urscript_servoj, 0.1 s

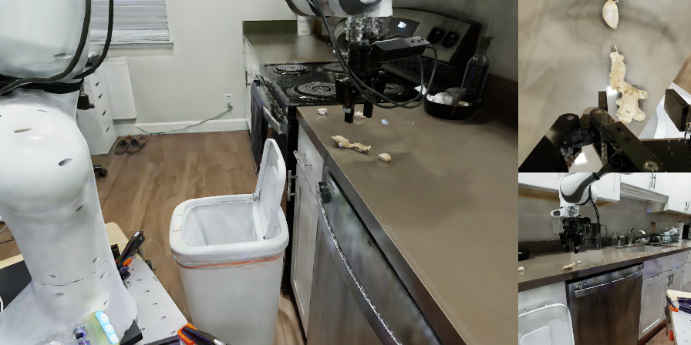R joints -4 17 3 -102 -1 120 -84, 642 -24 88, 2 -2 -100, -99 11 -3, 57. Camera -22 -490 356, 54 69 -47, 79 -62 -1
servoj([-0.0758, 0.2934, 0.0472, -1.7760, -0.0262, 2.0946, -1.4656])
rq_move(89)

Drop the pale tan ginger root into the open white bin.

servoj([-0.0912, 0.3452, 0.0543, -1.6934, -0.0100, 2.0388, -1.5433])
rq_move(87)
